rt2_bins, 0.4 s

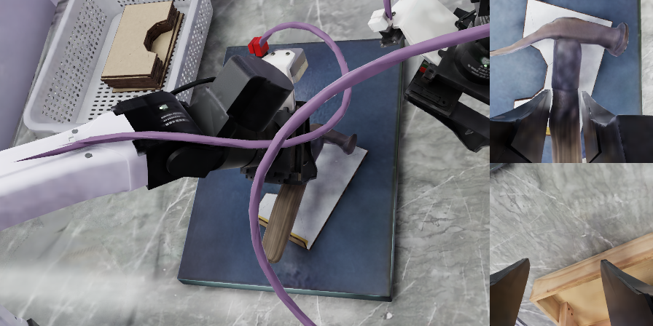R 333 -245 141, 11 28 -95, 91 -42 -1, 72. L 296 -23 89, 48 -28 -83, -21 -96 20, 30. Camera -19 -189 717, 43 33 -84, 13 -95 -30

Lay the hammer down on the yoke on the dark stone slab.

0 128 128 128 127 128 128 40 126 128 114 128 131 124 255
